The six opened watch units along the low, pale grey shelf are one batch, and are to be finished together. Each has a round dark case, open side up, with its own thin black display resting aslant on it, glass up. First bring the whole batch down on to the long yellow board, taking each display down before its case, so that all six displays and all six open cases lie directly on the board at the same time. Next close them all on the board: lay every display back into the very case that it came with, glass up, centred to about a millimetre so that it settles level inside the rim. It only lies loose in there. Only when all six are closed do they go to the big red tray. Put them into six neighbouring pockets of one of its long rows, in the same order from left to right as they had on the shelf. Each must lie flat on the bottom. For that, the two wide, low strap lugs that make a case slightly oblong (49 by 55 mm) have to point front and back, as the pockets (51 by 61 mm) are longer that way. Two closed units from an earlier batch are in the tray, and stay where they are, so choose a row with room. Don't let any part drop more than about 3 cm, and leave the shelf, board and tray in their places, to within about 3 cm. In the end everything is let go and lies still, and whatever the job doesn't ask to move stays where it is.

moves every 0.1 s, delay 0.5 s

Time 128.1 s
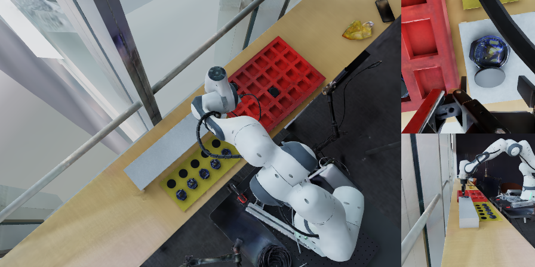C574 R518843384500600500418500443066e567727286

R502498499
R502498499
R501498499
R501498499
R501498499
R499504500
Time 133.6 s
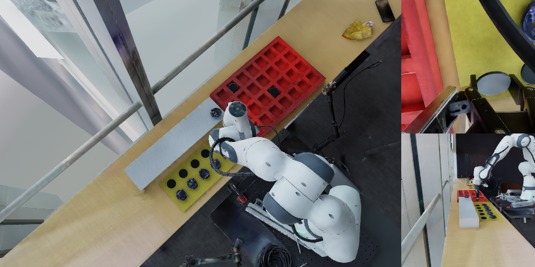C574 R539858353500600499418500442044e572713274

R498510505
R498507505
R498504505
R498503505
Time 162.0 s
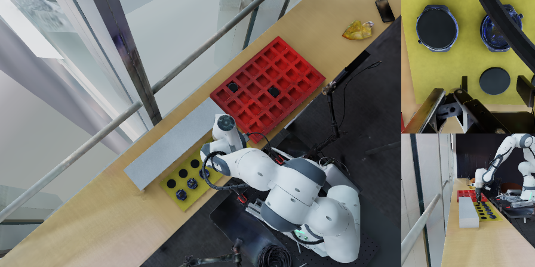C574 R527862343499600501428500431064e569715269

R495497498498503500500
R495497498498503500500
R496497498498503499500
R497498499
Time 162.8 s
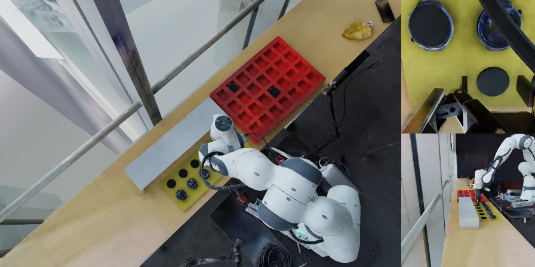C574 R525863342500600500427500432064e567717270

R503500501
R502500501
hold
hold
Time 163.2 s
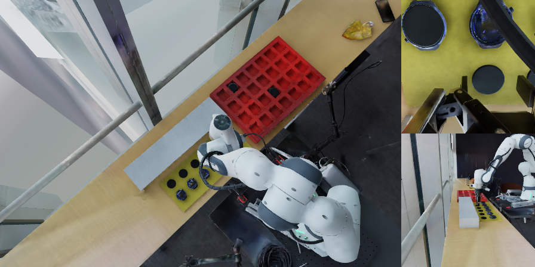C574 R524863342500600499426499433064e567717270

hold
hold
R499502501
R498504502
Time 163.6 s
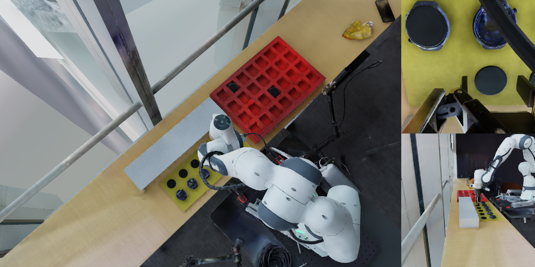C574 R525863342501600499426500433064e567717270

R498505502
R497506502
R497505501
R497504501
R497503500
R497503500
R497502500
R497502500
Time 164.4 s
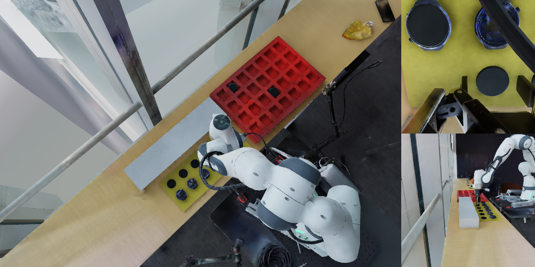C574 R525864343501600500426501432064e567718270

R497502500
R497502500
R497501500500500502460
R497501499500500502460
R498501500500500502460
R499500500500500501460
R499500501501499501460
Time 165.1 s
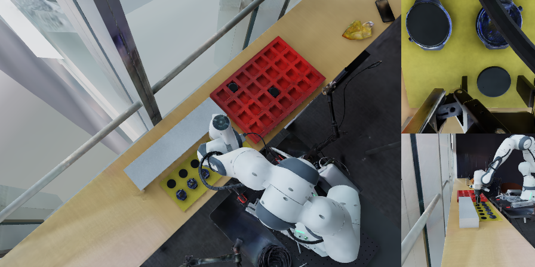C574 R525865343502600500427501432064e566718270

R500500501501499501460
R500500501501499501460
hold
hold
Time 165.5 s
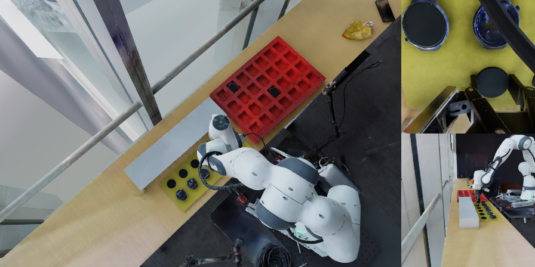C574 R524865343501600499426500433043e566719270

R502500500
R502500500
R503488498
R504475497
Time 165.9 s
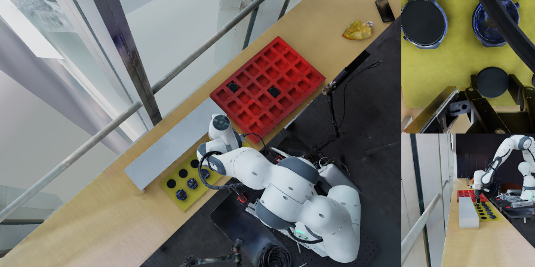C574 R524865343500600500426500433043e566719271

R513470487
R521468477
R521474475
R523481472
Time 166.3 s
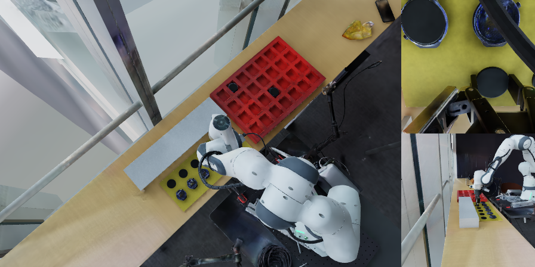C574 R524865343500600500427500432043e567718270

R522487473
R522490475
R520491478
R514491483
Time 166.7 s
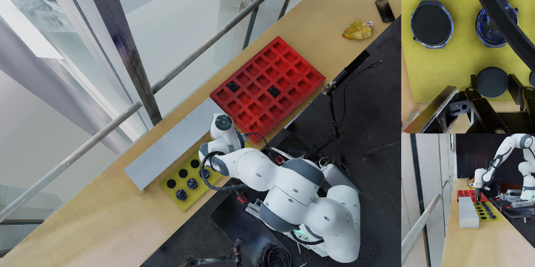C574 R527860341499600501427500432043e569714268

R511493486
R509494489
R508496490
R508498489
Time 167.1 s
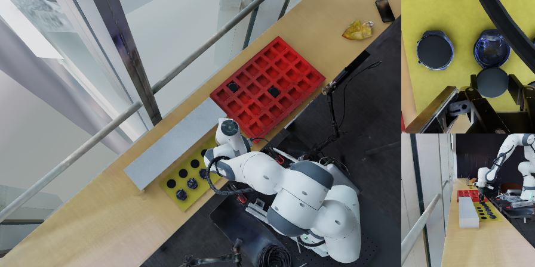C574 R532859335499600501427500432043e573710266

R506498488
R505499488
R503497489
R501496491
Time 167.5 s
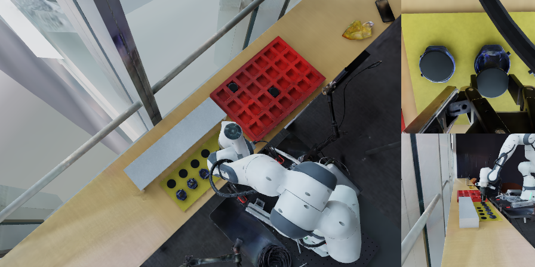C574 R535859333500600501426501432043e574709265

R499494493
R498493494
R498493494
R498493494
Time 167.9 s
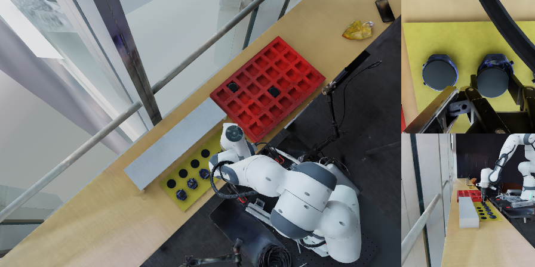C574 R537861332501600501427502432043e574709265

R498494494
R499495495
R500497496
R501499498
hold
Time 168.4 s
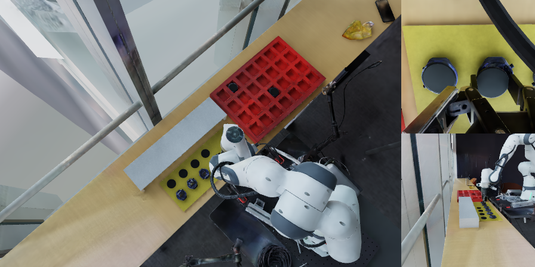C574 R537860331501600501427501432043e574708265

hold
hold
hold
hold
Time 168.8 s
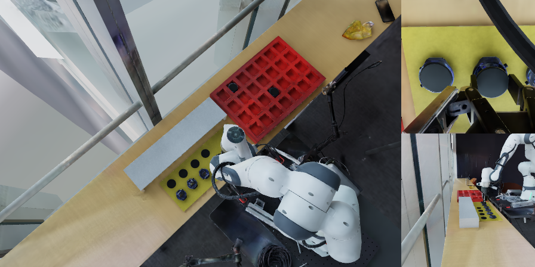C574 R536859330499600501427500432043e576707265

hold
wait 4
R500503501
R501504500
R501505500
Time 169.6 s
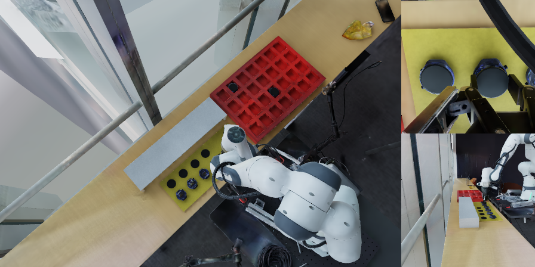C574 R537859329500600500427500432043e576707264

R501506500
R501506500
R501506500
R500505500
R500505500
R499504500
R499503501
R499502503
R499501504
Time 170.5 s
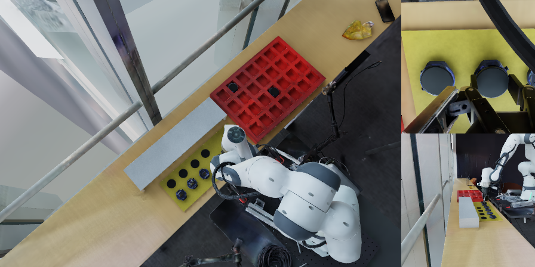C574 R537859329500600500426500432043e576707264

R499500504
R499500503
hold
hold
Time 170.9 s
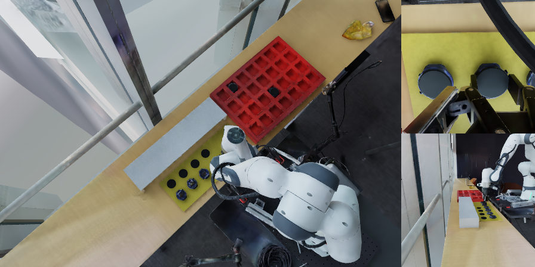C574 R537861328500600499427500432043e575708264

hold
hold
hold
R500500500500500500514
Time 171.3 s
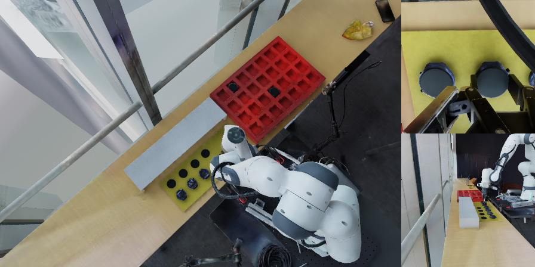C574 R537861329500600500427500432043e575708265

R500500500500500500508
R500499500500500500508
R500498500
R500497500500500500481
R500497500500500500482
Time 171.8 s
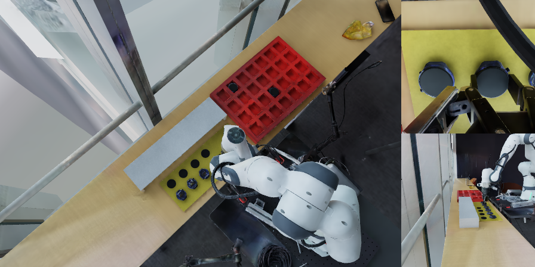C574 R537861329500600500427500432043e575708265

R500498500500500500485
R500498500500500500494
R501500500
R501502500
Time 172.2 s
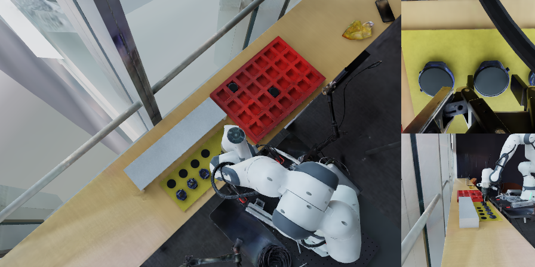C574 R537861329500600500427500432048e575708265

R501502500
R501503500
R501503500
R501502500
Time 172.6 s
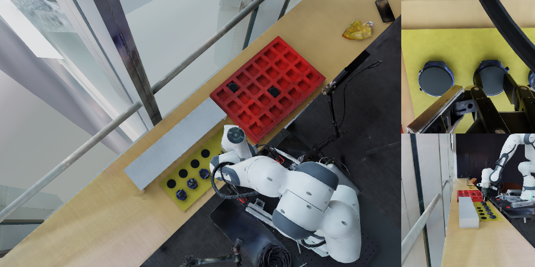C574 R537861330500600500427500432032e575708265

R501502500
R501502500
R501502500
R501502500
R500502500
R500502500
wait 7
R501498500
R501495500
R501492500
R501489499
R489487500500500499532
R477486500500500499532
R463486499499500499529
R455489498499501499520
R455493499499502498511
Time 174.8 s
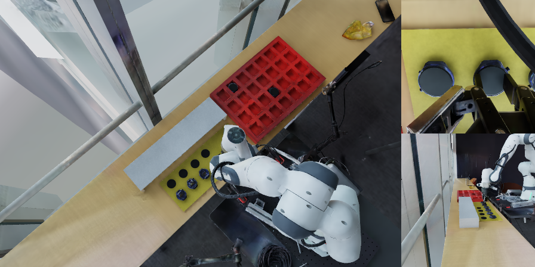C574 R537861330499600500427500432032e575708265

R470496501500502497500
R475499501500502497500
R478500502500502496500
R478499501499502497500
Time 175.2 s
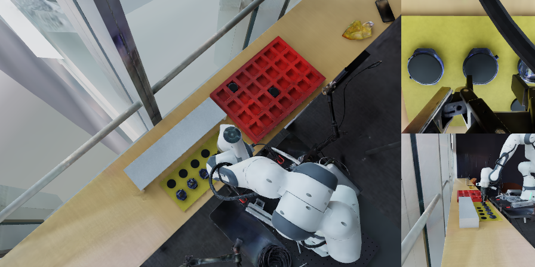C574 R528858329498600500428498431061e574709264

R479498500499502497500
R486496500499502497500
R490499499500502497500
R494500499500502498500
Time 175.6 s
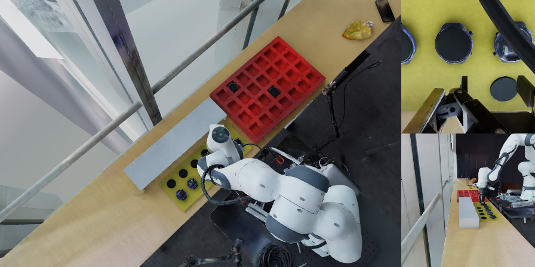C574 R519859330498600501428499431064e570712263

R495502498500502498500
R494502498499502498500
R493502499500503498500
R493502500499503499500
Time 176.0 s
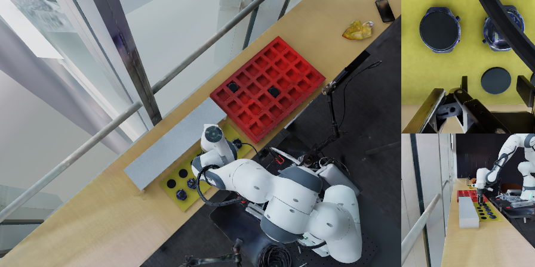C574 R514860330498600500428499431064e567715263

R494500500499503499500
R496498500499503499500
R496495500499503500500
R496494499499503500500
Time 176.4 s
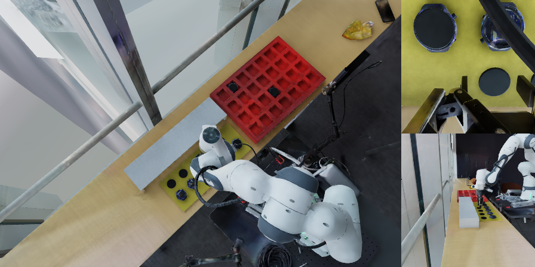C574 R513863330499600501428500430064e565717263

R496493499499503500500
R497493499499503500500
R498493499
R500494498
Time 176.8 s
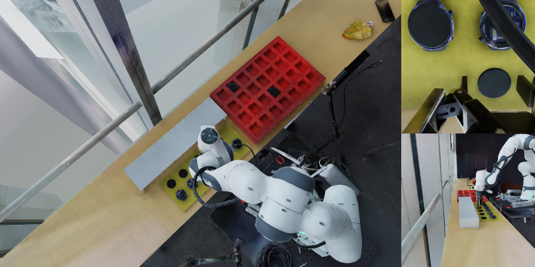C574 R512864330500600501428501430064e564719263

R501495499
R502495499
R503495500
R503496500
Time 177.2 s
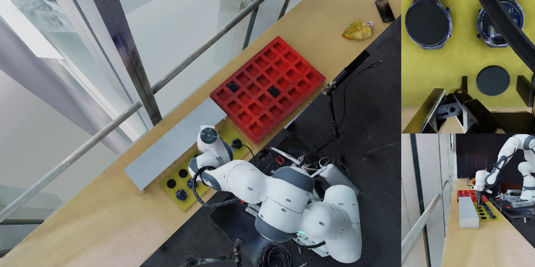C574 R511864330500600500427500432064e564719263

R502497499
R502498498
R502500498
R503500498
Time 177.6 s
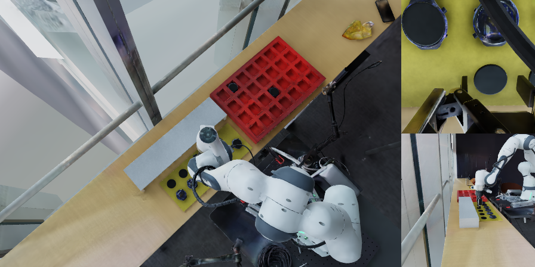C574 R511863330500600500426500432064e564718263

R502501498
R502500498
hold
hold
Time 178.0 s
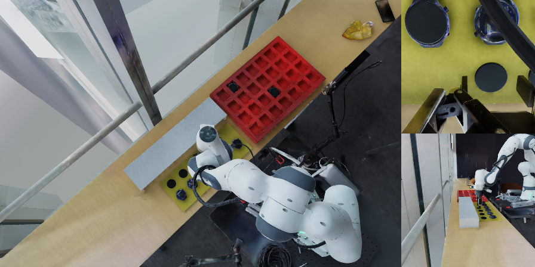C574 R511862330500600500427500432064e565718263

hold
hold
hold
R499501502
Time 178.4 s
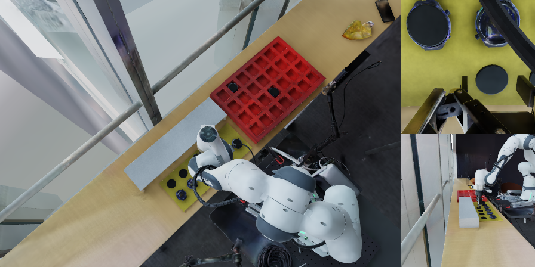C574 R512863330500600499426500432064e565718263

R500501502
R498503503
R497505503
R497506503
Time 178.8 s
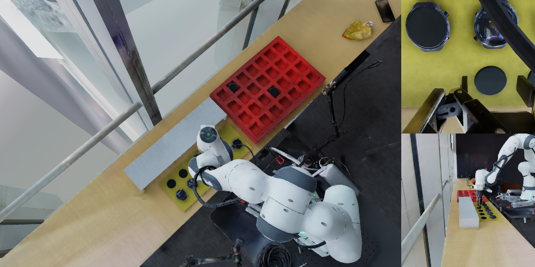C574 R512863329500600499427500432064e565718263

R497508503
R497508503
R498509503
R498509503
R498509503
R497509503
R497509503
R497508503
R496507502
R496504502500500501460
R495501502500500501460
R496500502500500501460
R498499501500500500460
R500500500499500500460
R501500499499500500460
